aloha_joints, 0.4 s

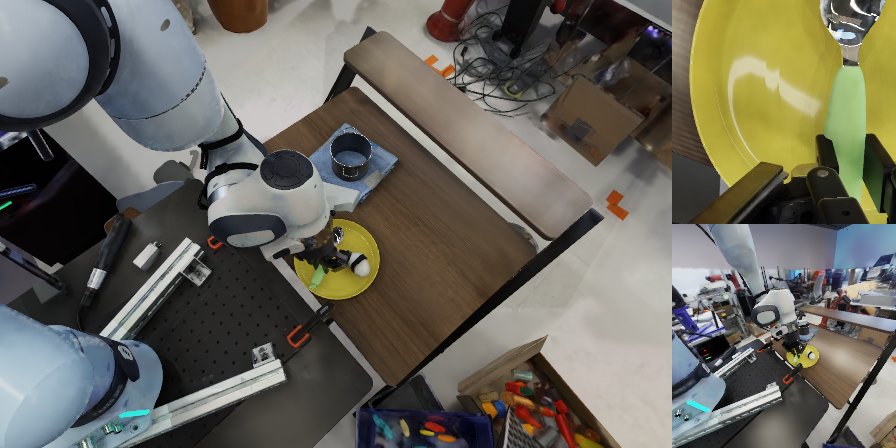R joints 26 28 -18 -150 40 179 121, 407 -36 4, 6 -12 -99, 49 -86 13, 18. Camera 245 -275 821, 27 33 -91, 77 -64 0
[0.460, 0.491, -0.319, -2.617, 0.697, 3.126, 2.112, 0.21]

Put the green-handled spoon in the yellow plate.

[0.418, 0.522, -0.291, -2.580, 0.705, 3.138, 2.084, 0.40]
